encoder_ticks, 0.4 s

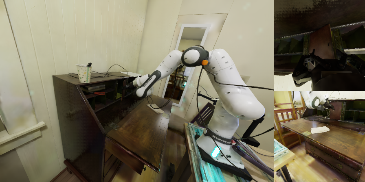R joints -8 38 -6 -112 3 207 6, 767 -199 133, 79 -24 -57, 31 95 3, 88. Camera 354 587 435, 31 -89 -32, -91 -38 17
1953,2482,1981,770,2084,4399,2113,88

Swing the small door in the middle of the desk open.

2188,2501,1769,782,2343,4329,2082,88
